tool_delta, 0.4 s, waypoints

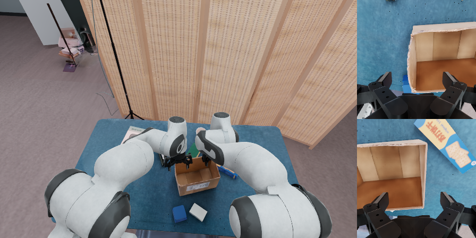R 215 927 476, 4 97 -24, 99 0 15, 85. L 14 926 445, 4 97 -24, 99 0 16, 85. Camera 1129, 1 76 65, 100 -1 0

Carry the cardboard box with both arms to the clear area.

R513500550500500500500 L514501550500500500500
